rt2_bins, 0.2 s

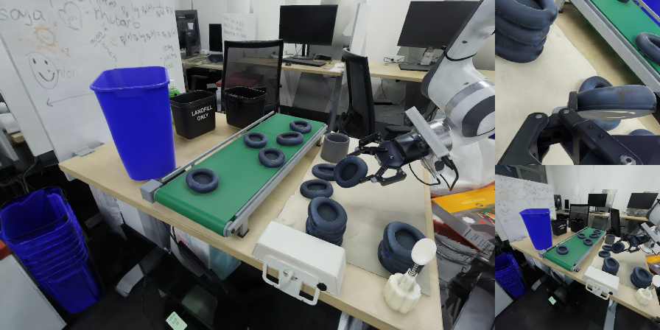R 505 -65 105, 46 77 -44, 85 -25 47, 74. Camera 180 481 465, 72 -45 -53, -53 -85 0

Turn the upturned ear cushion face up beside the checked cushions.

0 123 143 127 148 149 124 98
